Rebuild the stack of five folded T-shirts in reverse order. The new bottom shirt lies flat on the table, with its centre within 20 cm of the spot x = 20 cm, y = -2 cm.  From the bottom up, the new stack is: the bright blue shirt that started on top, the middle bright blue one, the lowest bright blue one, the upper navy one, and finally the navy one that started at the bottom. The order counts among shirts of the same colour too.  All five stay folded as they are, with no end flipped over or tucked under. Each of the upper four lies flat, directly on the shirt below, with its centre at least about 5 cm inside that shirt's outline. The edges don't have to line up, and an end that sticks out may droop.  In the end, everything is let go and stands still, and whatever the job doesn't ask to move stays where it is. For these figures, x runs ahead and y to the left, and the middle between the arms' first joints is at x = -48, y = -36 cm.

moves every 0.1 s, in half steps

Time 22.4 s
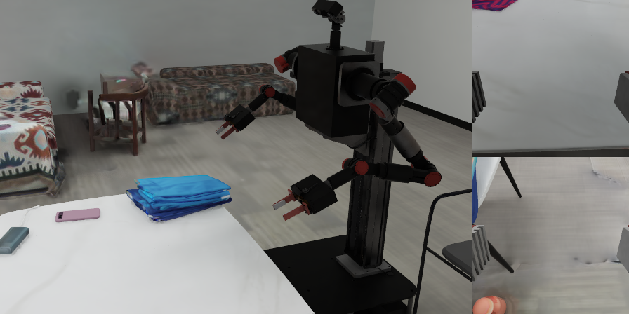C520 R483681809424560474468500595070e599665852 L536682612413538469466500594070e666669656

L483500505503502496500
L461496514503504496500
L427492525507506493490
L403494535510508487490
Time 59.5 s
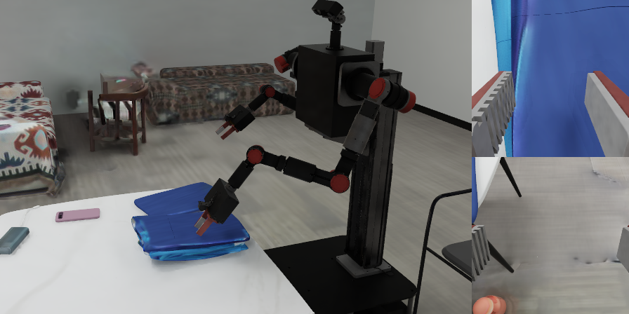C520 R483681809424560474468500595070e599665852 L471699619440579487477498597038e583662628

L486484609506494503500
L491492620506496501505
L493494618504494501500
L495496619504494501505
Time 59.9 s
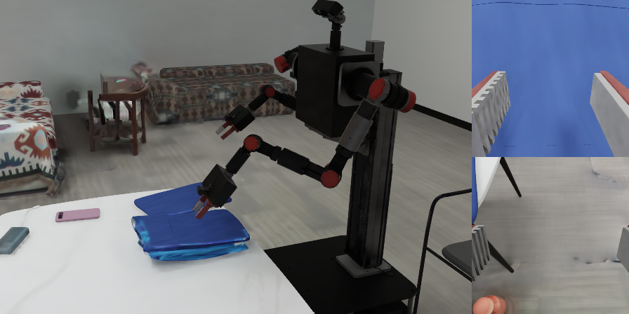C520 R483681809424560474468500595070e599665852 L469697644440579488472494596045e579663642

L497498619504496501500
L501500620506496503500
L505502618506494503500
L509504619504494501500e500494585
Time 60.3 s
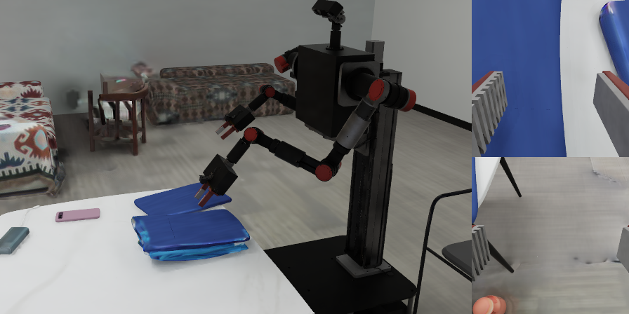C520 R483681809424560474468500595070e599665852 L470697669439578488468490594047e578663658

L507502619504494501500e501490583
L492516614504496501500
L476526608504498501500
L476546585
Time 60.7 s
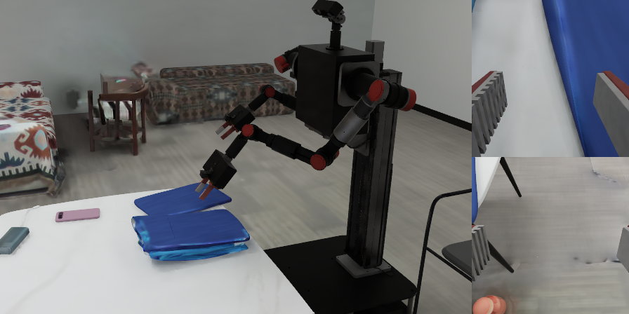C520 R483681809424560474468500595070e599665852 L468702689440579488465488593047e576659671

L477560565
L486550538
L490532523
L496516512e487492492
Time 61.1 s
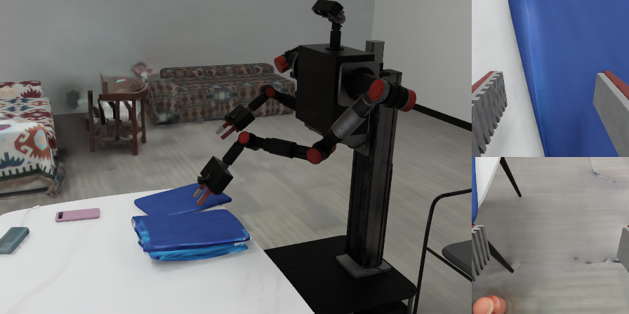C520 R483681809424560474468500595070e599665852 L465712699440579488465488593047e573655676

L499504504e490496488
hold
hold
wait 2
L503516496
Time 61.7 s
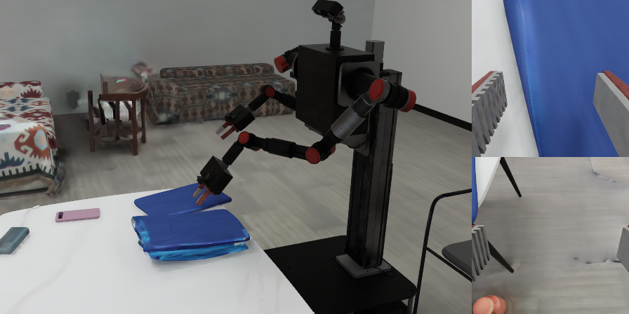C520 R483681809424560474468500595070e599665852 L465712700439579488465487593047e572655674

L503530492
L503528492500500500493
L500520498500500500493
L500512500500500500470
